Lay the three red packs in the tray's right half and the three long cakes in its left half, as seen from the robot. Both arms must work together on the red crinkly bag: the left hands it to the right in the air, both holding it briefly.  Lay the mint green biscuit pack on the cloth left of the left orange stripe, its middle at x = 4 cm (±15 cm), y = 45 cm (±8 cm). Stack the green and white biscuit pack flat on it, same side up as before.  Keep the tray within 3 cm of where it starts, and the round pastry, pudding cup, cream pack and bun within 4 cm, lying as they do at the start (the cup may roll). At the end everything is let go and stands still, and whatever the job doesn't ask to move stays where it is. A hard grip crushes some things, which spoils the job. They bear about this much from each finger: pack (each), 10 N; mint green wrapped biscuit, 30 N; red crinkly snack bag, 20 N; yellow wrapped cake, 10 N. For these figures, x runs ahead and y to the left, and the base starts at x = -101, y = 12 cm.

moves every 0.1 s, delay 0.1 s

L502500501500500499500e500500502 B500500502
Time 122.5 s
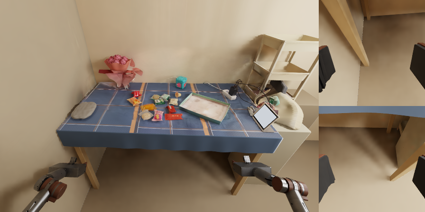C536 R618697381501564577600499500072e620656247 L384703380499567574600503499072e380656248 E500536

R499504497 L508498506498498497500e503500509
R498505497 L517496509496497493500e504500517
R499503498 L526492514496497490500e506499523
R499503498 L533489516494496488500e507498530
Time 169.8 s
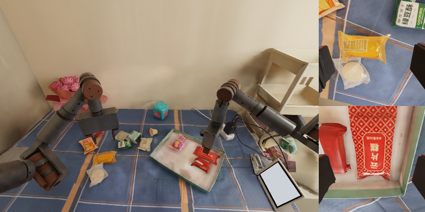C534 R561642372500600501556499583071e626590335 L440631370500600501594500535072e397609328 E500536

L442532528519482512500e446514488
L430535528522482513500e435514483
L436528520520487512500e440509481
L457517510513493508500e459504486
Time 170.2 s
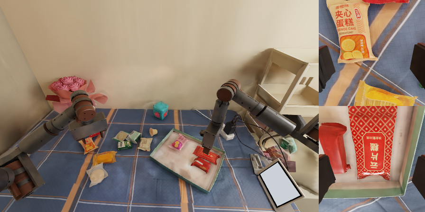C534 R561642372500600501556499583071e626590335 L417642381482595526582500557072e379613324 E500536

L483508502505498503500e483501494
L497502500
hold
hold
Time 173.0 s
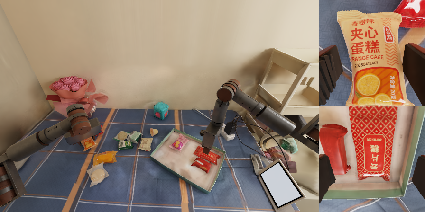C535 R561642372500600501556499583071e626590335 L409647383476591533581500559057e369614321 E500536

L501488500
L501489501
L500487501
L500486500
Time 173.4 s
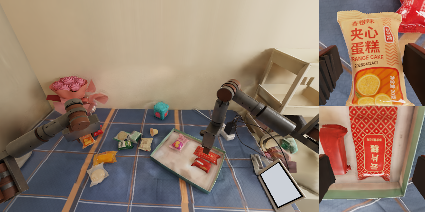C535 R561642372500600501556499583071e626590335 L409642383476591533581500559057e370612323 E500536

L500485500
L500488500
L501488501
L501487500
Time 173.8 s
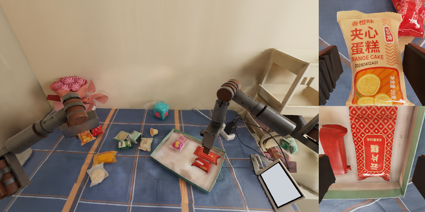C535 R561642372500600501556499583071e626590335 L409637383476591533581500559057e371609325 E500536

L500486500e497487507
L500487501e495487507
L499492501
L500498500
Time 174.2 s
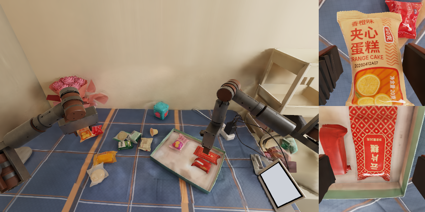C535 R561642372500600501556499583071e626590335 L410632383477591533581500558057e370605327 E500536

hold
hold
L508503501499503500500e505501501
L532509503498510499500e519505503
L562517503496519498500e537508505
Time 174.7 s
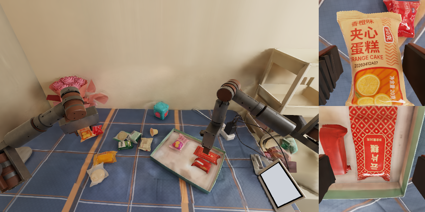C535 R561642372500600501556499583071e626590335 L413632384478592533583500555057e373606327 E500536

L590522500495527498500e553509505
L611521494496534498500e566508503
L625516485498538498500e574505499
L631510476500539498500e577501494
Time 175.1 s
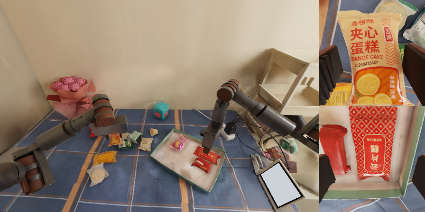C534 R561642372500600501556499583071e626590335 L453641383495594534599500514056e396609329 E500536

L628503468502539499500e576496490
L618496463503537499500e570492487
L599492463504532499500e559490485
L574490468505524499500e543491487
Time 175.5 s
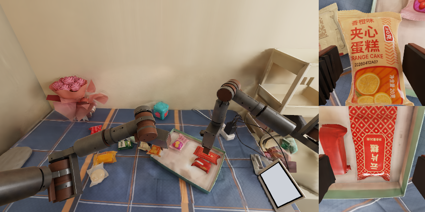C534 R561642372500600501556499583071e626590335 L504642371516593533591499459056e424607325 E500536

L544493479503513499500e526494492
L517497492501505500500e510497497
L503500499
hold
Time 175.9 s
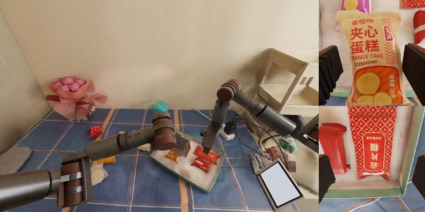C534 R561642372500600501556499583071e626590335 L520639364523591533583500444056e435605322 E500536

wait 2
L499506500
L499512499
L499510499
L500510500
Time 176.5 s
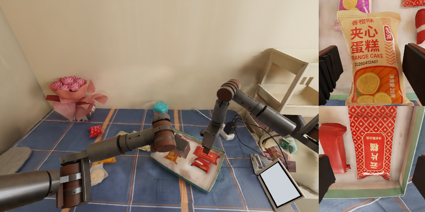C534 R561642372500600501556499583071e626590335 L520641364523591534583500444056e435606322 E500536

L500513500
L499512500
L499512500
L500513500
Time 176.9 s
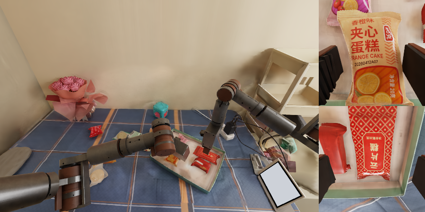C534 R561642372500600501556499583071e626590335 L520646364523591534583500444056e434608321 E500536

L500510500
L499508500
L500509500
L500508500e502508494
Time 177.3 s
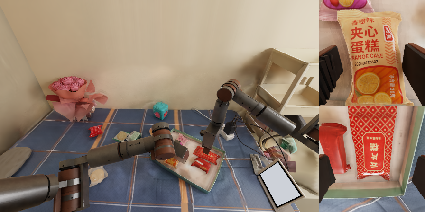C534 R561642372500600501556499583071e626590335 L520650364523591534583500444056e433610320 E500536

L499506500e502507494
L500503499499499499515
L500501500500499500515
L500500500500500500505
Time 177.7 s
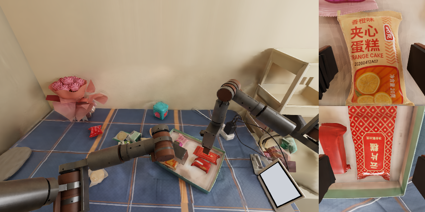C534 R561642372500600501556499583071e626590335 L519652364523591534583500444069e433612318 E500536

hold
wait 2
L500496500
L500492500
L500488500
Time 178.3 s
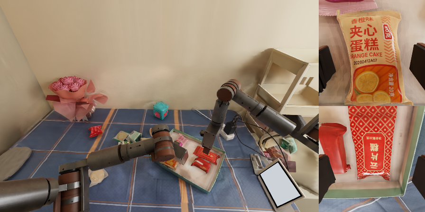C534 R561642372500600501556499583071e626590335 L519652364523591533583500444071e433611318 E500536

L500486500
L501485500
L501485500
L500486500
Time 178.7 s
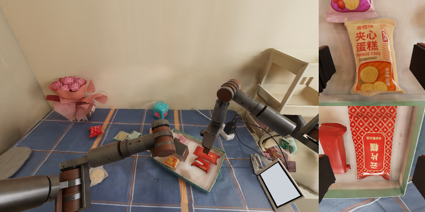C534 R561642372500600501556499583071e626590335 L519646364523592533583500444071e434609320 E500536

L500486500
L501485500
L501485500
L500489501
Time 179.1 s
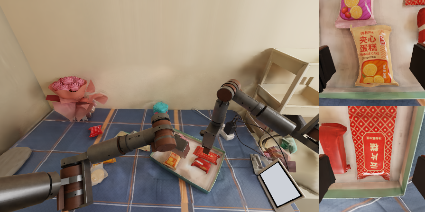C534 R561642372500600501556499583071e626590335 L519640364523592533583500444071e435606321 E500536

L500494501e498494505
Le498496504
hold
hold
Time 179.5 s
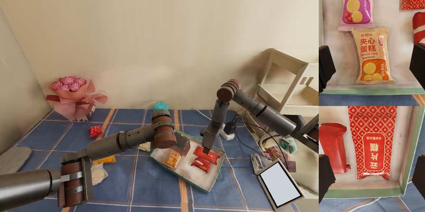C534 R561642372500600501556499583071e626590335 L520638364523591533583499444071e435605322 E500536

hold
L490503507500496500500e494502502
L461511526500487501500e476508507
L423519548500475501500e453514512
L388522562501465501500e432516514
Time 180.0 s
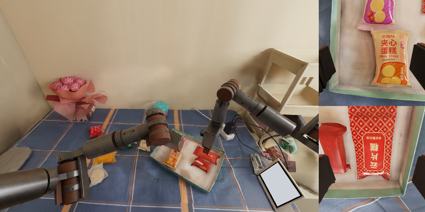C534 R561642372500600501556499583071e626590335 L508640371518591536590500456071e428606324 E500536

L363518564504460501500e418514512
L351509557507458501500e412509507
L351499546509460502500e414502501
L365490532510465502500e424497496
